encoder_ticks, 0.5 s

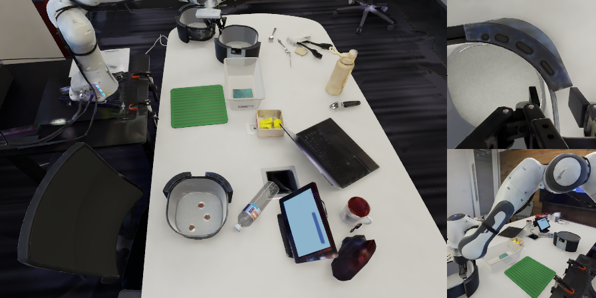R joints 32 50 4 -90 -17 145 -18, 597 403 169, 16 -3 -99, -89 42 -16, 35. Camera 443 -1034 1120, 7 55 -83, 99 -13 0
2407,2623,2095,1024,1851,3702,1847,35

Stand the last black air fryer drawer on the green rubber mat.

2393,2502,2051,810,1863,3805,1958,36
